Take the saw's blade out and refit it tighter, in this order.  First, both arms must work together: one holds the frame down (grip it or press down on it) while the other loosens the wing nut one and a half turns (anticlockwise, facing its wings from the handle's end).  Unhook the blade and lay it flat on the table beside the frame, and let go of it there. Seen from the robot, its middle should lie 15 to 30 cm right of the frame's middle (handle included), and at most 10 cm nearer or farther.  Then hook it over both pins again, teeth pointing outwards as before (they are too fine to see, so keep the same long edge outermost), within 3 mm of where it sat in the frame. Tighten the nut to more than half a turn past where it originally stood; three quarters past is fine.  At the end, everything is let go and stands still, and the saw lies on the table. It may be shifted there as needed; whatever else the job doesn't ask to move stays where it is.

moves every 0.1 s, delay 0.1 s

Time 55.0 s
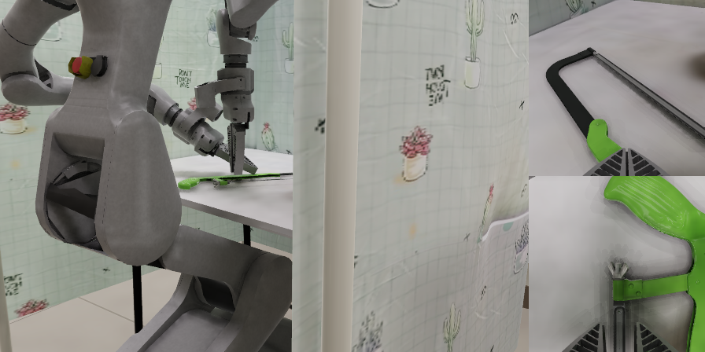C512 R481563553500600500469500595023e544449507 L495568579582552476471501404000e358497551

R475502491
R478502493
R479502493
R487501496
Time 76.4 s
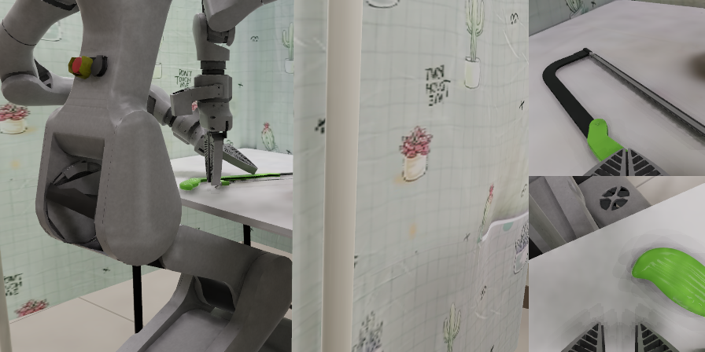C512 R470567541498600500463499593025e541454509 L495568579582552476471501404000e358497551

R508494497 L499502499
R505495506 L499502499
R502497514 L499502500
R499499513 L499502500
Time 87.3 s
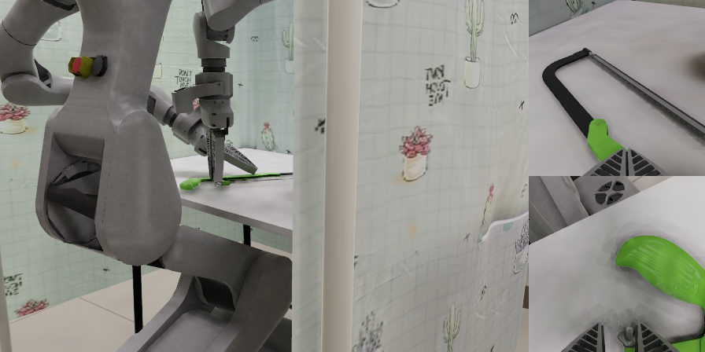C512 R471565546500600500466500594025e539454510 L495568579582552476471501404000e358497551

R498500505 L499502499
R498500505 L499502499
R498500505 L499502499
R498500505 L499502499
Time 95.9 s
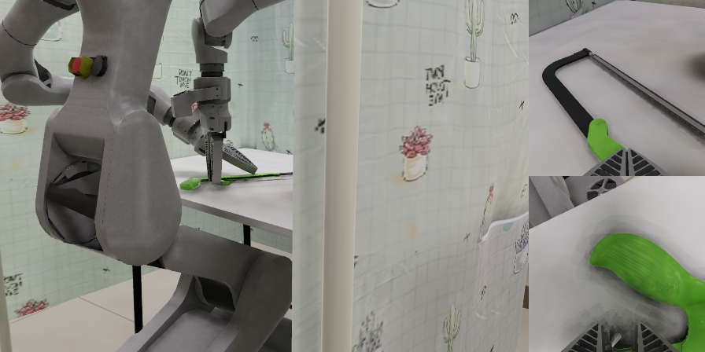C512 R470568550500600501466500594025e536456511 L495568579582552476471501404000e358497551

R501509494 L499502499
R503507491 L499502499
R504504490 L499502499
R506501490 L499502499
R505497494 L499502499
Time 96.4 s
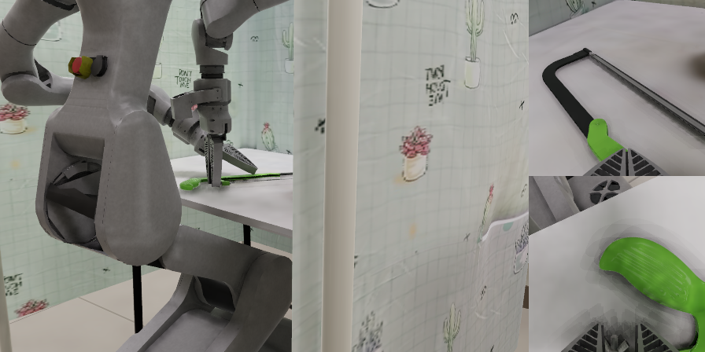C512 R470569548500600500464499593025e537456511 L495568579582552476471501404000e358497551

R505496496 L499502499
R505496498 L499502499
R506496498 L499502499
R506497498 L499502499
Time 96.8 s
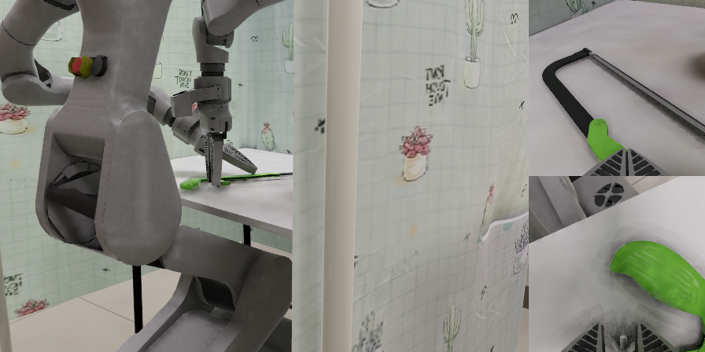C512 R470567546499600500464500593025e539456510 L495568579582552476471501404000e358497551

R506498497 L499502499
R506499496 L499502499
R506500496 L499502499
R506500497 L499502499
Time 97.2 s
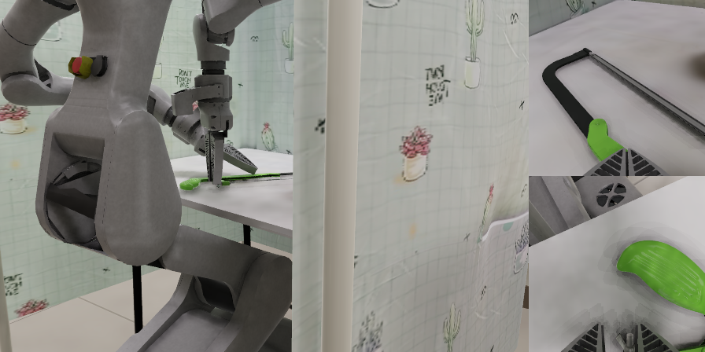C512 R471567545499600500464500593025e539455510 L495568579582552476471501404000e358497551

R506500497 L499502499
R506501496 L499502499
R506501496 L499502499
R506501496 L499502499
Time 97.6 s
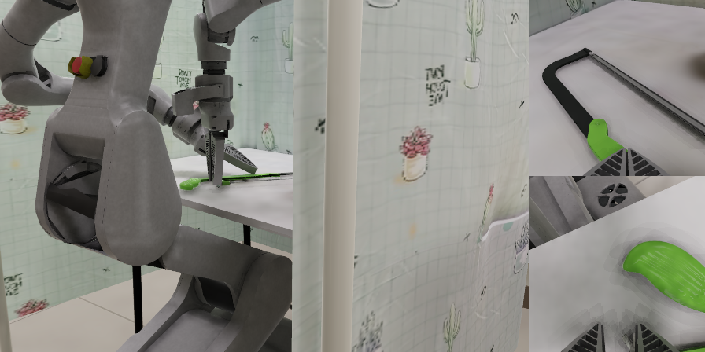C512 R471566543499600500464500593025e540455509 L495568579582552476471501404000e358497551

R507502496 L499502499
R507503496 L499502499
R507503495 L499502499
R507504495 L499502499
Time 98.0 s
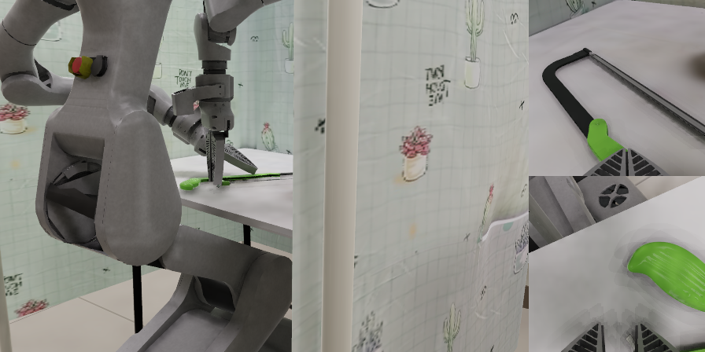C512 R471566542499600501464499593025e541455508 L495568579582552476471501404000e358497551

R507504495 L499502499
R506499496 L499502499
R505495496 L499502499
R502495504 L499502499
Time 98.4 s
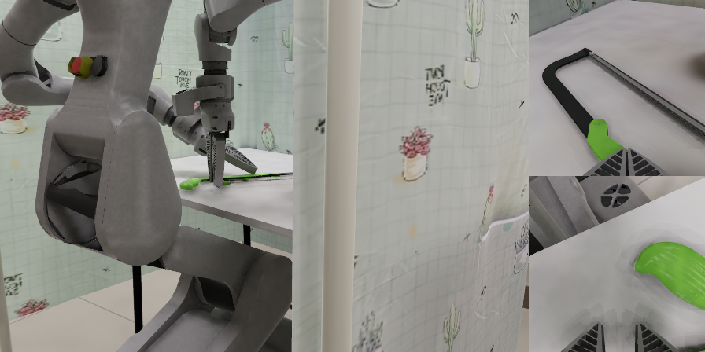C512 R472567541499600500464499593025e542455508 L495568579582552476471501404000e358497551

R500498511 L499502499
R498500512 L499502499
R496500509 L499502499
R496500507 L499502499
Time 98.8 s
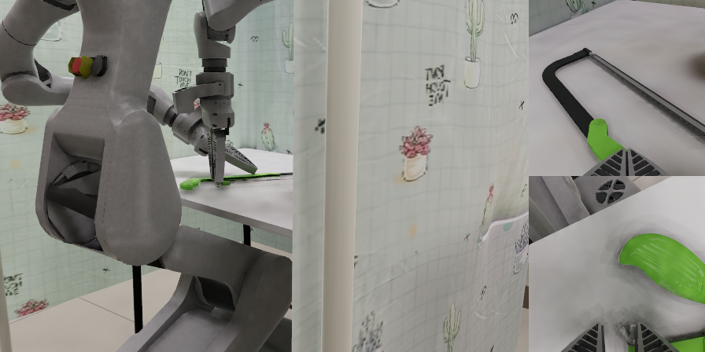C512 R472565545500600500466500594025e540454509 L495568579582552476471501404000e358497551

R497500506 L499502499
R497500505 L499502499
R497500505 L499502499
R497500505 L499502499
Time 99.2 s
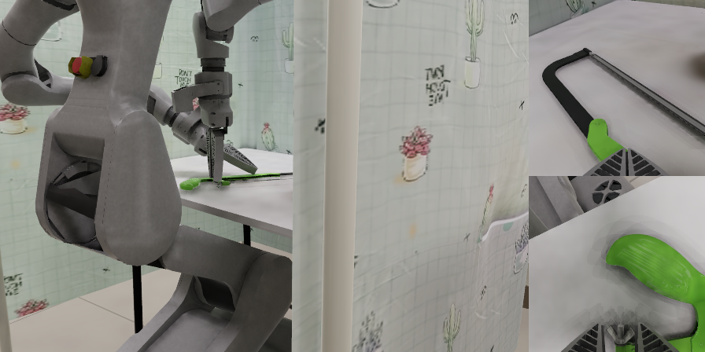C512 R471565547500600500466500594025e538454510 L495568579582552476471501404000e358497551

R497500505 L499502499
R497501503 L499502499
R498501501 L499502499
L499502499
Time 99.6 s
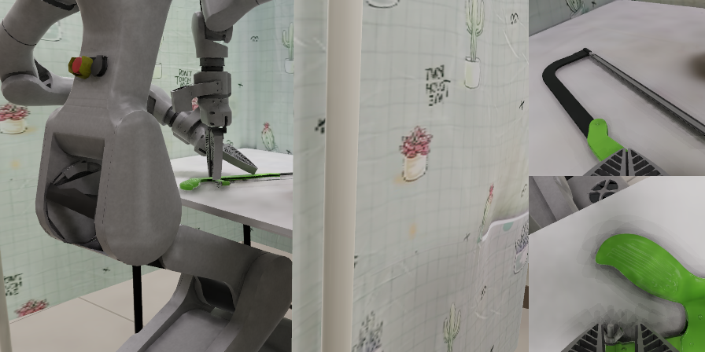C512 R470565549500600500466500594025e537454511 L495568579582552476471501404000e358497551

L499502499
L499502499
L499502499
L499502499
L499502499
L499502499
L499502499
L499502499
L499502499
L499502499
L499502499
R500504500 L499502499
R500508500 L499502499
R500509499 L499502499
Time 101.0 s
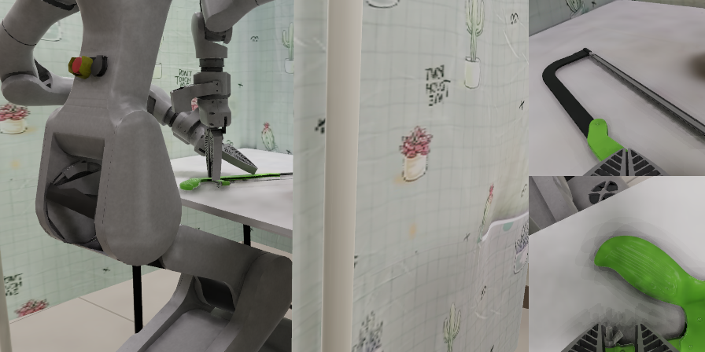C512 R470566549500600500466500594025e537455511 L495568579582552476471501404000e358497551

R501509499 L499502499
R501508500 L499502499
R501507500 L499502499
R501506500 L499502499
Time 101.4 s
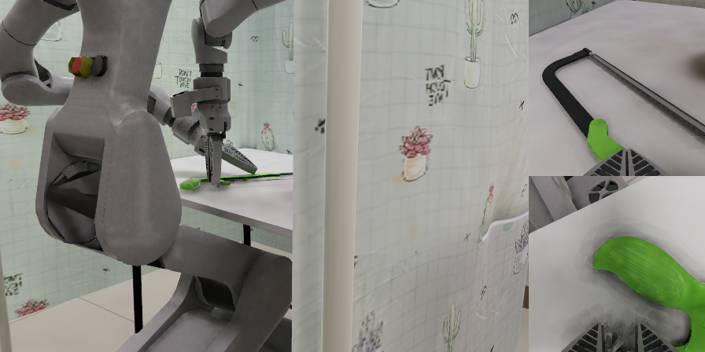C512 R470568549500600500466500594025e536456511 L495568579582552476471501404000e358497551

R501506500 L499502499
R502506500 L499502499
R502506500 L499502499
R503505498 L499502499
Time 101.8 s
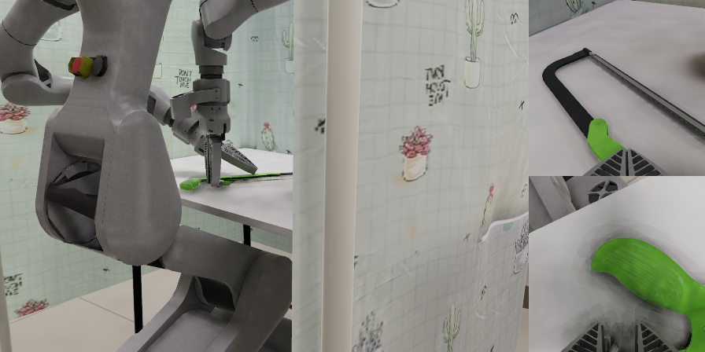C512 R469569549500600500466500594025e536457511 L495568579582552476471501404000e358497551

R505503496 L499502499
R506502495 L499502499
R507502494 L499502499
R507499495 L499502499
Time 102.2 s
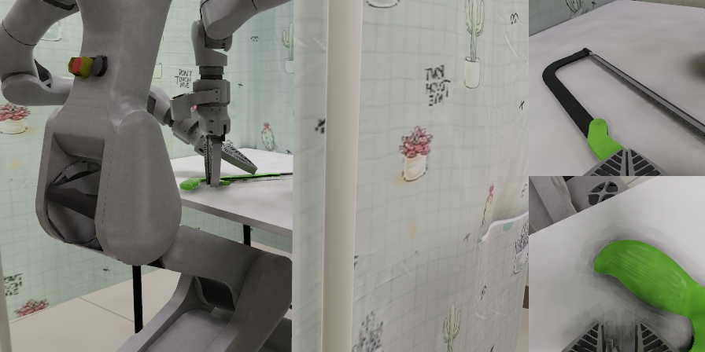C512 R469570548499600500465499594024e537457511 L495568579582552476471501404000e358497551

R507496498 L499502499
R506497500 L499502499
R505498500 L499502499
R505499500 L499502499
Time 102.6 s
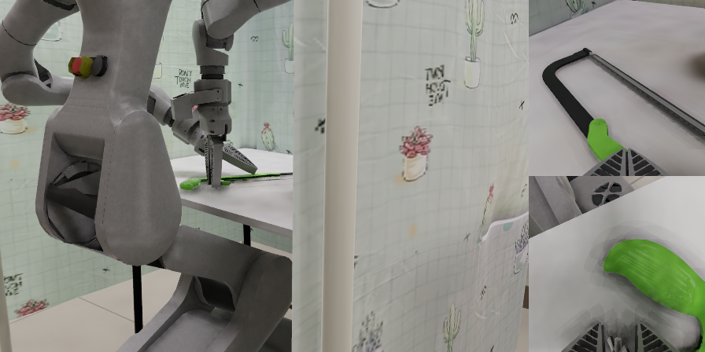C512 R470569547499600500464500593024e538457510 L495568579582552476471501404000e358497551

R505499501 L499502499
R505499501 L499502499
R505499501 L499502499
R504499501 L499502499
R503499501 L499502499
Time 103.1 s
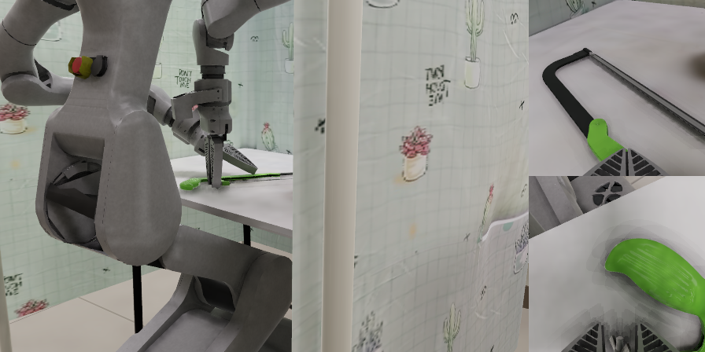C512 R470569547499600500465500593024e538457510 L495568579582552476471501404000e358497551

L499502499
L499502499
L499502499
L499502499
L499502499
R501499499 L499502499
R501499497 L499502499
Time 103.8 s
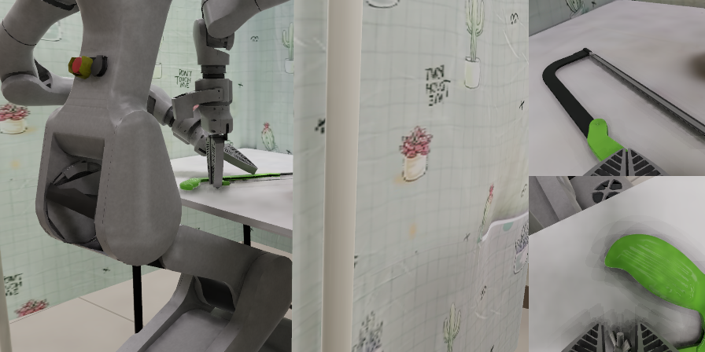C512 R471569547500600500465500594024e538456510 L495568579582552476471501404000e358497551

R501498497 L499502499
R501497498 L499502499
R501497498 L499502499
R501497498 L499502499
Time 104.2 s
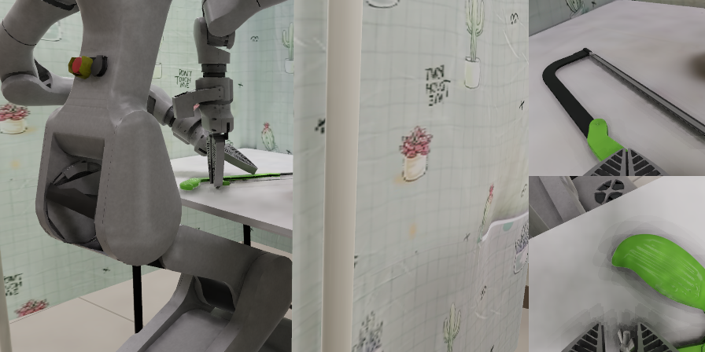C512 R471568546500600500465500594024e539456510 L495568579582552476471501404000e358497551

R501498498 L499502499
R501498498 L499502499
R501498497 L499502499
R500499497 L499502499
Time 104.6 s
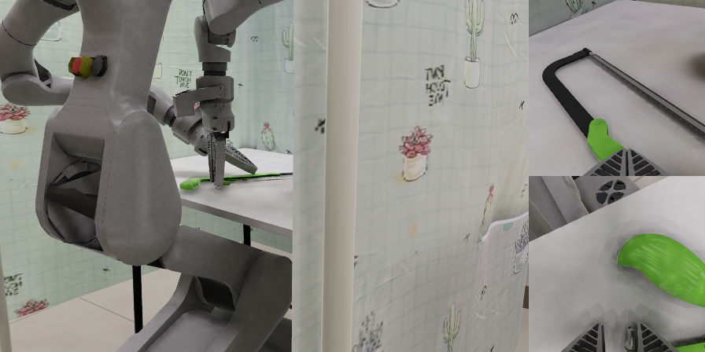C512 R472567545500600500465500594024e540455509 L495568579582552476471501404000e358497551

R501499497 L499502499
R501500497 L499502499
R501500497 L499502499
R501500496 L499502499
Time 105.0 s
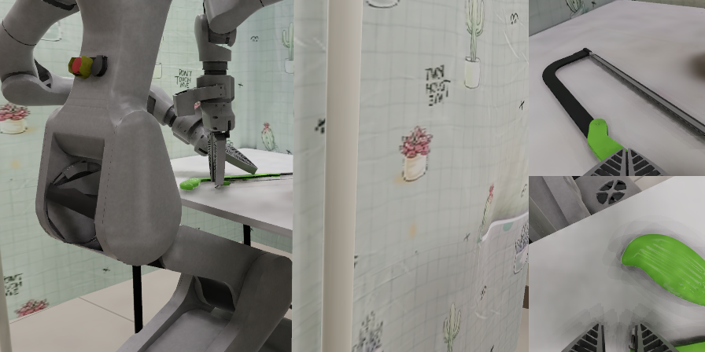C512 R472567544500600500465500594024e540455509 L495568579582552476471501404000e358497551

R501500496 L499502499
R501501496 L499502499
R502501496 L499502499
R502501496 L499502499
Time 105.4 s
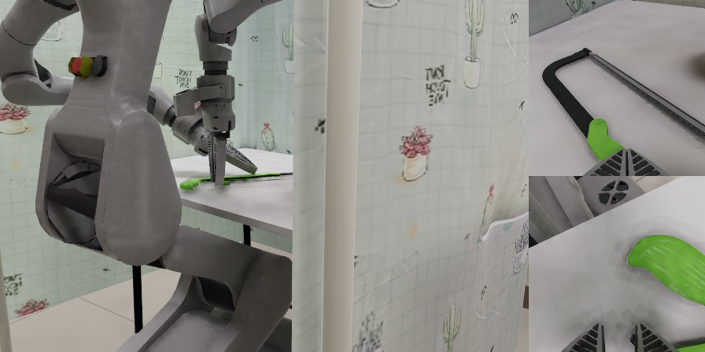C512 R472567543500600500465500594024e541455509 L495568579582552476471501404000e358497551

R502502496 L499502499
R502502496 L499502499
R502502496 L499502499
R502503496 L499502499
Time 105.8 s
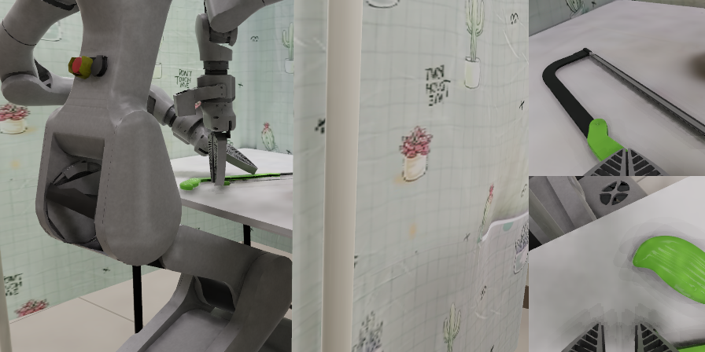C512 R473567542500600500465500594024e541455508 L495568579582552476471501404000e358497551

R502499496 L499502499
R501494496 L499502499
R498495504 L499502499
R495497510 L499502499
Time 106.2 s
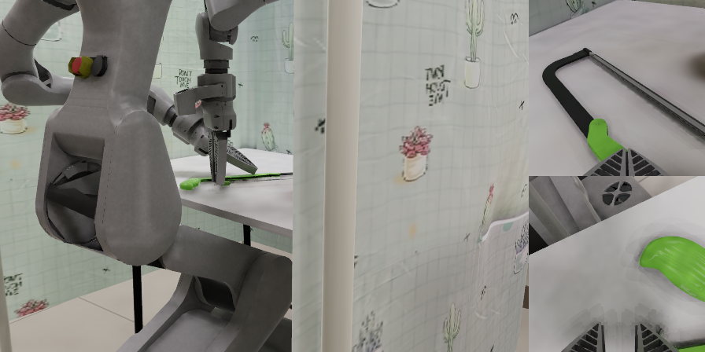C512 R473566541500600500466500594024e542454508 L495568579582552476471501404000e358497551

R494499510 L499502499
R493499508 L499502499
R493500506 L499502499
R492500505 L499502499
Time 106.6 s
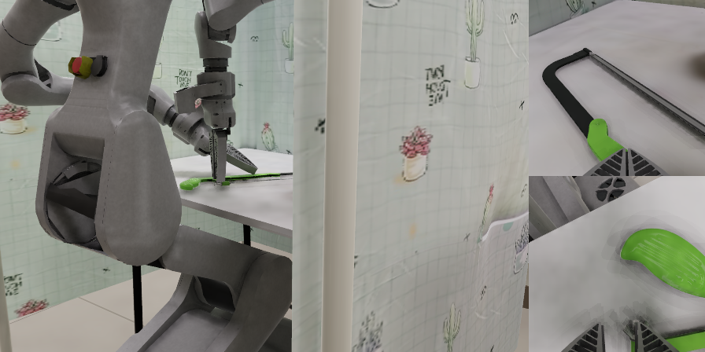C512 R473565545501600500468500595024e540454509 L495568579582552476471501404000e358497551

R493499505 L499502499
R492499505 L499502499
R493500505 L499502499
R493500505 L499502499
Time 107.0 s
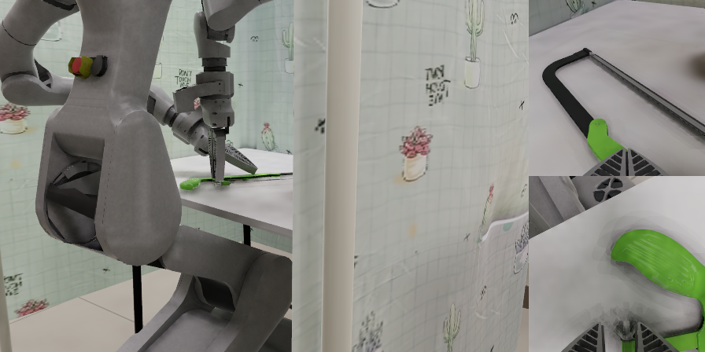C512 R472565546501600500468501595024e539454510 L495568579582552476471501404000e358497551

R494500502 L499502499
R494500500 L499502499
R494500500 L499502499
R495500500 L499502499
R495500500 L499502499
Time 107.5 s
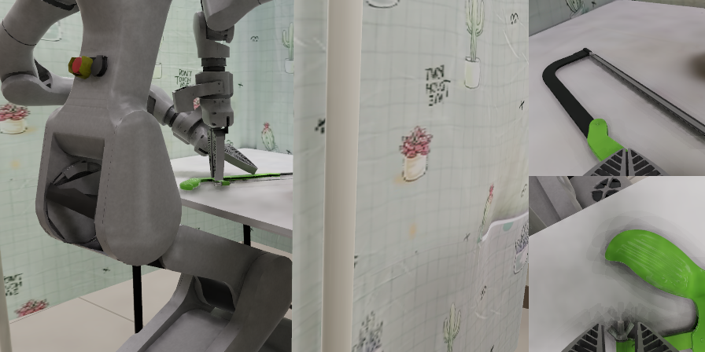C512 R472565547501600500467500594024e538454510 L495568579582552476471501404000e358497551

R496500500 L499502499
R498500500 L499502499
L499502499
L499502499
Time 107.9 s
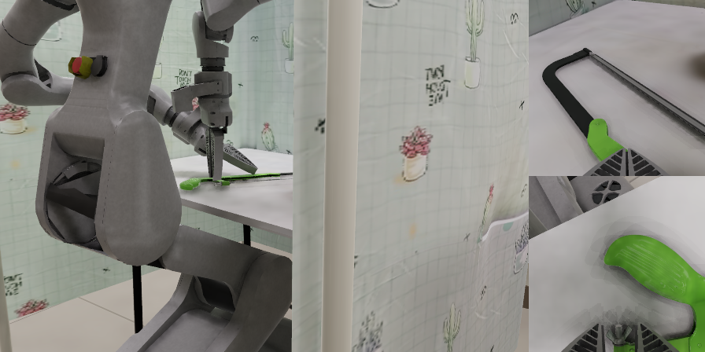C512 R471565547500600500466500594024e538454511 L495568579582552476471501404000e358497551

L499502499
L499502499
L499502499
L499502499
R501493500 L499496499
R503486501 L500490499
R507483502 L500484498
R510483502 L502479498
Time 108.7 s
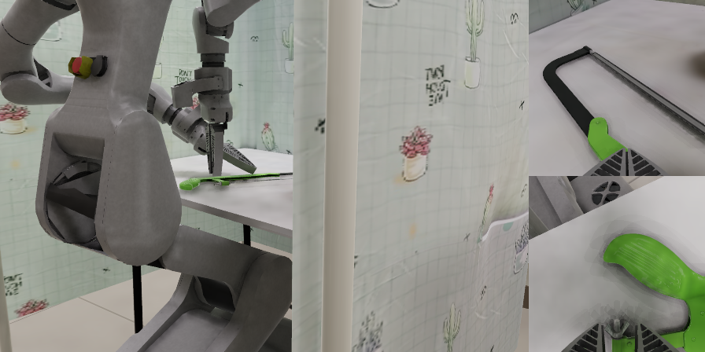C512 R471562548500600500465500594024e538453510 L494568579581553476472500404000e358497551

R513481503500500500510 L501478498
R515480504500500500510 L500477498
R510488502500500500506 L501485497
R504495500 L501493496
